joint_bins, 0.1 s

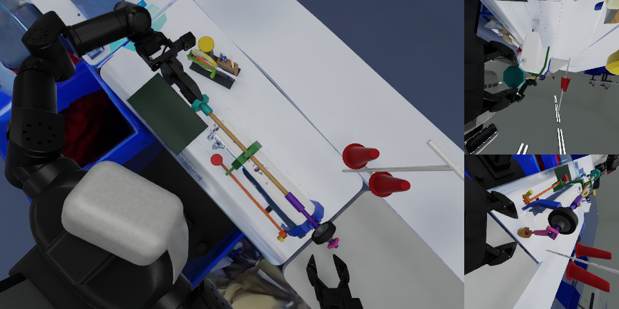R joints -3 -109 72 -95 -69 -41 30, 285 -482 152, 51 52 -69, 71 -70 0, 66. L joints -43 56 -55 -70 108 81 -53, 350 149 236, -5 -100 2, 18 1 98, 60. Camera 263 -78 1104, 5 5 -100, 71 -70 0

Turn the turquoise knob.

128 128 128 128 128 128 128 184 128 128 128 128 128 129 128 51
